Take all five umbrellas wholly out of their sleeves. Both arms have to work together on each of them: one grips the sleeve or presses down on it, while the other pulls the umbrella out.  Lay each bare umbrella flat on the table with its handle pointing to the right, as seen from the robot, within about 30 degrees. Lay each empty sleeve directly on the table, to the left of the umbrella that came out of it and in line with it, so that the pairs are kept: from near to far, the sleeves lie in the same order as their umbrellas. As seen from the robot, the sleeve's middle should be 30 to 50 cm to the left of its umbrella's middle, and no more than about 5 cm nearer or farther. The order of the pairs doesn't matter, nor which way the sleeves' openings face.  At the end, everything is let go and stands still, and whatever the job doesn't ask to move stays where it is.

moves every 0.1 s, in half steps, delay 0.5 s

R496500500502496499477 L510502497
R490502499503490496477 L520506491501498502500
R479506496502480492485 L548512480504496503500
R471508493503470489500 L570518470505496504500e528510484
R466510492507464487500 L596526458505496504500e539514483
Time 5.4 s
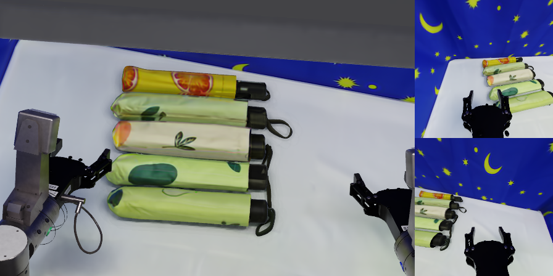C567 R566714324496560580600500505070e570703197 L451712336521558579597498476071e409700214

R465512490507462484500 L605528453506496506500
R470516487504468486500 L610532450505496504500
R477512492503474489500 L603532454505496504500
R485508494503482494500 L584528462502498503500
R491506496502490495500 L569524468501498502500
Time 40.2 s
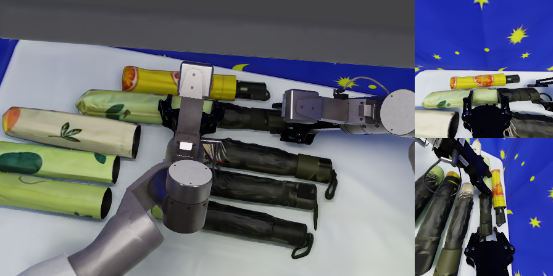C567 R531738359433569527508471595038e580668265 L487730366505557582599508489071e426690259

R547496481491504500490 L453502498e476500481
R551496472491510500490 L483492494
R550498463492510502490 L497478495
R545500461493508504490 L499464498
R530498472495506503490 L499462503
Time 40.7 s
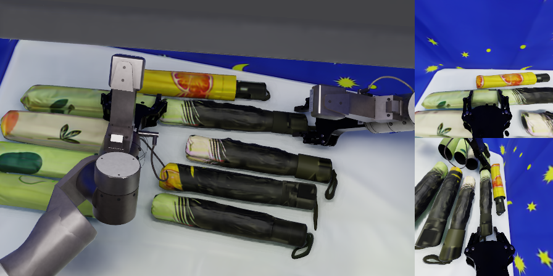C567 R541739357433570523509477597038e581666265 L464730369503557582599509490071e411688255

R520498482 L501468502
R507498492 L499482503
R503498498 L501492502
hold
hold
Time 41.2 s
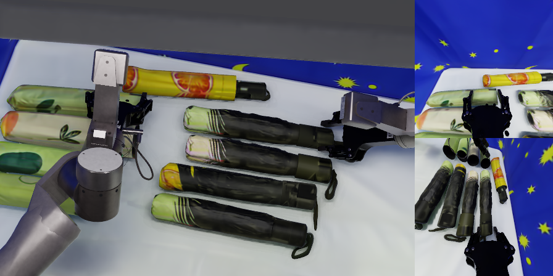C567 R551738350434571522516484597038e591668259 L462725368503558581599509490071e408688254

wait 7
R501498502500500500514 L515500503
R501498502500500500508 L529500507502502499500
R496488500500500500507 L562504513
R492482498 L589508519
R482460501 L615506525
R475442505 L618504528
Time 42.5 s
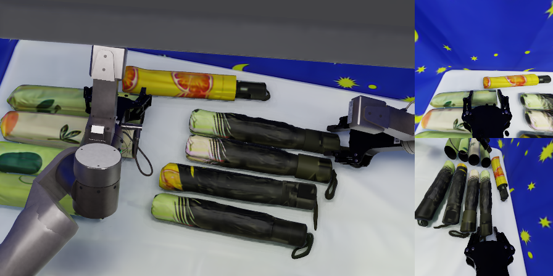C567 R552738348433571522517485597038e594668256 L463723368503558582599509490071e411687256

R456448531511498491500 L602504523503502501500
R442468557520496482500e480478530 L584504520
R429490569522494481500e453480547 L552508512
R429500574523494480500 L536504507
R442506564518496483500 L512504505
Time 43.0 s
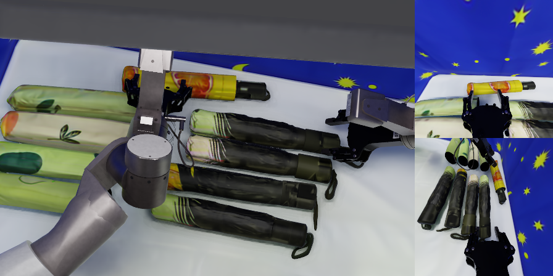C567 R549730349433571522517485597046e594666257 L484723373504557582599508490071e425688262

R450506551513496486500 L504504503
R468504534509498491500
R479504521506498494500
R493504508
R498504501
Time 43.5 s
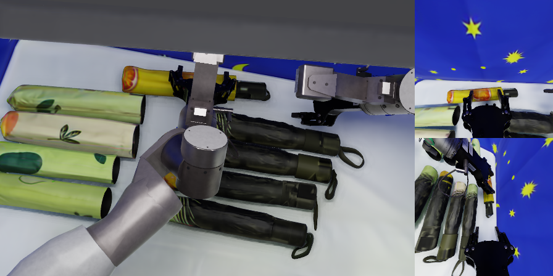C567 R534727366444575535511465593046e587663264 L497723376504556583599509489071e437686266

hold
hold
hold
hold
hold
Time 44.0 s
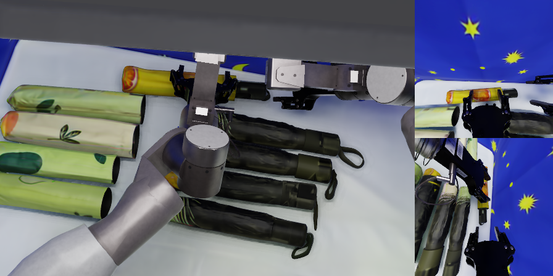C567 R530727371446575538509461592046e580661268 L497724376504556583599509489071e438686267

hold
R493512504502500499493 L512500500
R488524507503498498493 L522500502500498500500
R477544508504498500495 L538506502500496500500
R472556511504498500500 L545512503500494500500
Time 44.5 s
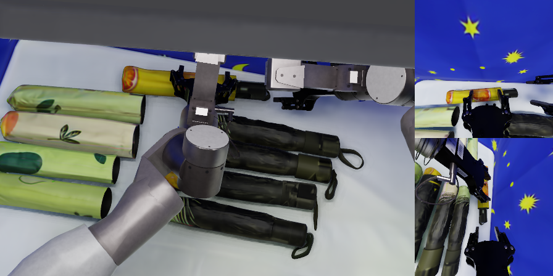C567 R530727371447576538508461592046e579662269 L497724376504556583599509489071e439686267

R466550505 L531526499
R465534503502500499500 L509534500
R472518504 L496532500e495494507
R479512500 L499524498e491492509
R488506500 L495506503
R493500499 L497502502
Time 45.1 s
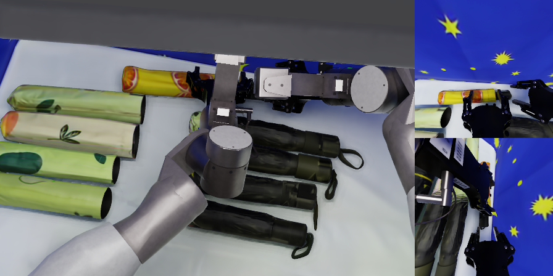C567 R525737374447575540507457590039e571663270 L506726377502556583599508492071e446684268

R493498499
R493498499
R493498499
R493498499
R493498499
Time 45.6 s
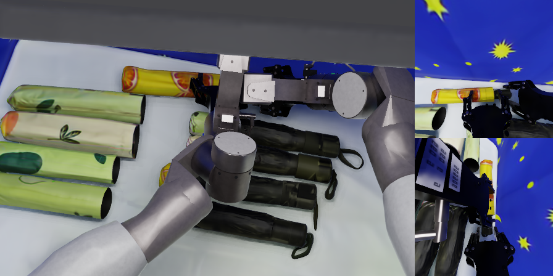C567 R522739374448575541507456590039e565663272 L505731377502556583599509492071e447683269

R495498498
R495498498
R496498500
hold
hold
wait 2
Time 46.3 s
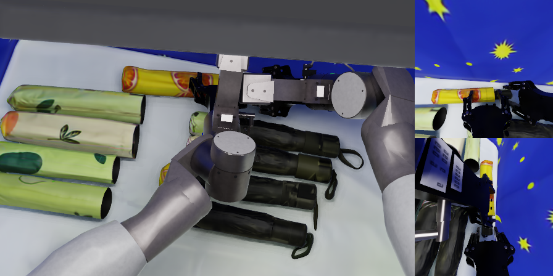C567 R521739374447575541507456590039e565663272 L505731377501556583599509492071e447683269

R497500499500500500460 L499508498
R497500499500500500460 L496514497
R506498499498500501470 L483514498
R515498498498500501470 L471514498
R530498500498502501470 L442510503
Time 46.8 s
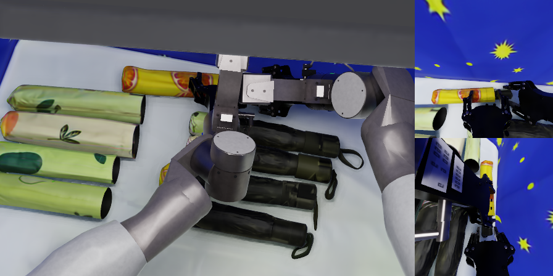C567 R521739374447575541507456590039e565663272 L505731377501556583599509492071e446683269

R539498501 L418512504
R544498501 L396512507
R541498500498502501490 L389512507e414502489
R545500503497504499490 L376514507
R548500503496506497490 L373512506
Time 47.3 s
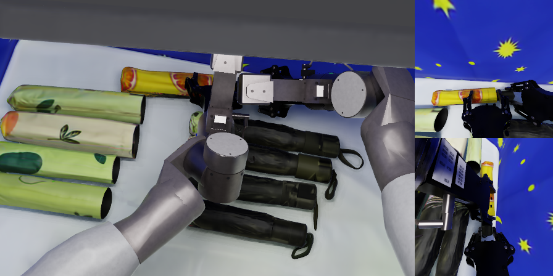C567 R522739373446575539506457590031e565663272 L501731377503555583599508491071e441684268

R546498500496504497490 L379512505
R552500499496506497490 L382512506
R567500493496510497490 L395512505
R578502484495514498490 L404512505
R580504476496516500490 L447502500
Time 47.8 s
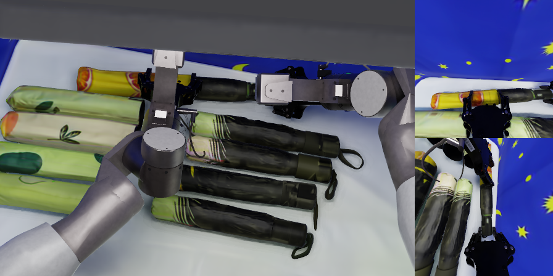C567 R528739373446575538506458591031e569663271 L478731380504555583599507490071e423684266

R571504475496514500490 L475490496
R556504481497510499490 L497470499
R542504488497508499490 L494458501
R524504494 L495460503
R517504497 L496468505e497502495
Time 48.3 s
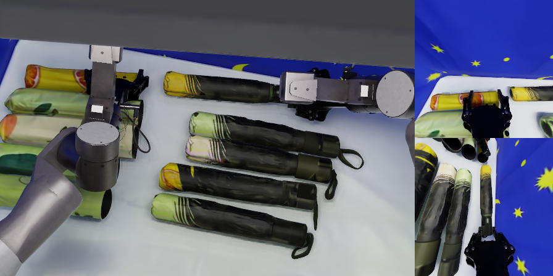C567 R540738370449577539512461592030e578664268 L456732381502556583599509492071e411682263

R513502499 L495482503e500506496
R514502501 L497492502
R514502501
R512502500
R509502500
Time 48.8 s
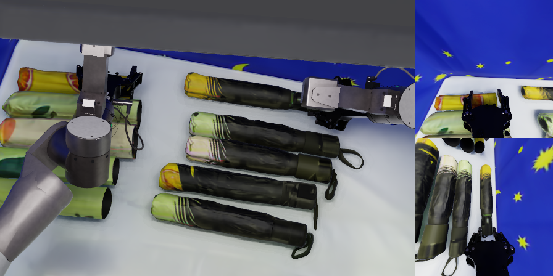C567 R547738367451577540516463591030e587665263 L456726381502557582599509491071e408681262

R504502500
hold
hold
hold
R502502499500500500514 L507496487499502498500
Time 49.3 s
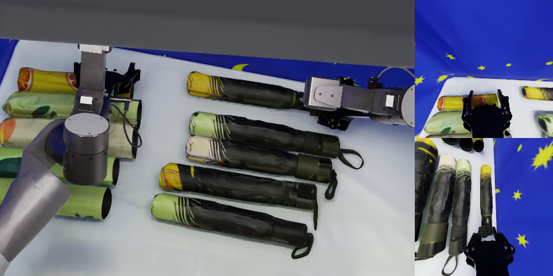C567 R548738367451578540517463591030e587665263 L456725381502556583599509492071e408681262

R500500500500500500511 L512490477
R496488497500500500509 L518480451495502498500
R491476496 L528474427491502496500
R481450490 L539466414493504495500
R474430487 L541464409493504495500
R466424476496496509500 L541464409492504493500
R463430463489494517500 L539462410492504493500
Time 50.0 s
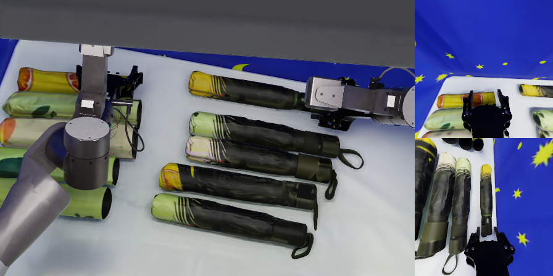C567 R548738367452578540517463591040e588664262 L458723376503558581599508491071e407682260

R466440450483496523500 L534468422493504495500e513528470
R464444444481496524500 L531472432494504497500e519530473
R467458449484496520500 L524484452495502496500
R473466460487496518500 L516488471
R483478473491496512500 L505496488
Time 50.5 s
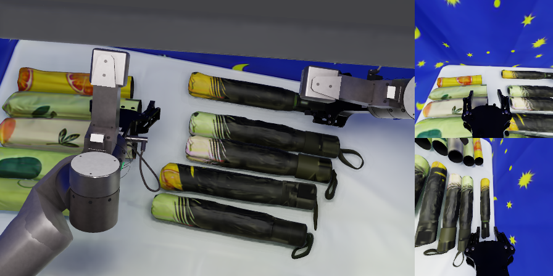C567 R542724361447577536518469593040e595663259 L468714353508564576599502488071e405686253

R490486483495498507500 L503498496
R495492491
R498498497
hold
hold
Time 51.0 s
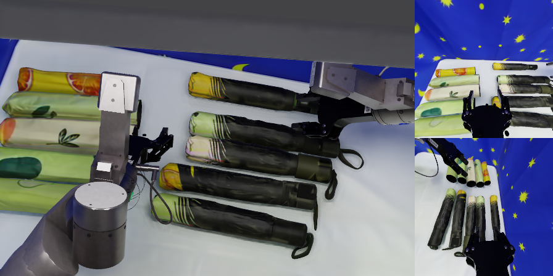C567 R535714350433571524519485597040e599662256 L473710343511566574599500486071e407690249

hold
hold
hold
hold
hold
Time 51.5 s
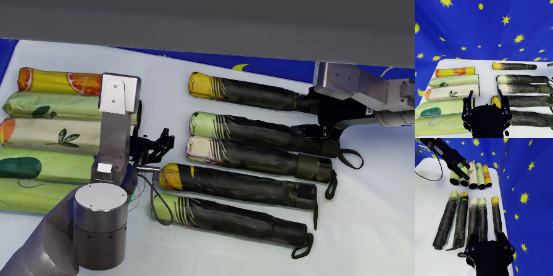C567 R535713349432570523519486597040e599662256 L473710343511566574599500486071e407690249

hold
hold
hold
hold
hold
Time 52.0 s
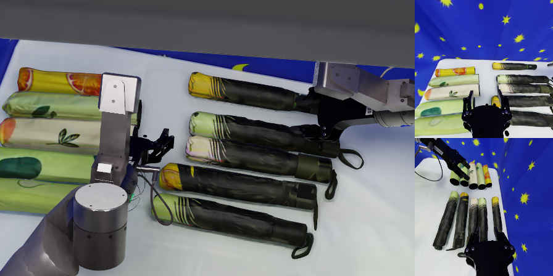C567 R534713349432570523519486597040e599662256 L473710343511566574599500486071e407690249

hold
hold
hold
hold
hold
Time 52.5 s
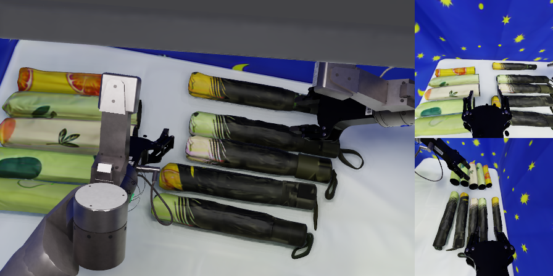C567 R534713349432570523519486597040e599662256 L473710343511566574599500486071e407690249

done
